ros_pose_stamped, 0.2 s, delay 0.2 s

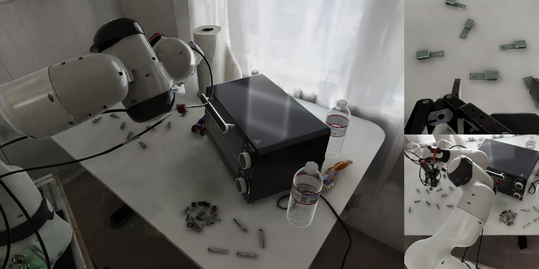R 442 468 39, -59 43 -68, 60 80 -1, 86. Camera 190 -541 647, 35 70 -62, 86 -51 -9
pose: {position: {x: 0.4419, y: 0.4677, z: 0.0395}, orientation: {x: -0.289, y: -0.869, z: -0.123, w: 0.382}}
gripper: {position: 0.0863}

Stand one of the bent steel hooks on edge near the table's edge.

pose: {position: {x: 0.4334, y: 0.4762, z: 0.0258}, orientation: {x: -0.290, y: -0.869, z: -0.125, w: 0.380}}
gripper: {position: 0.0601}
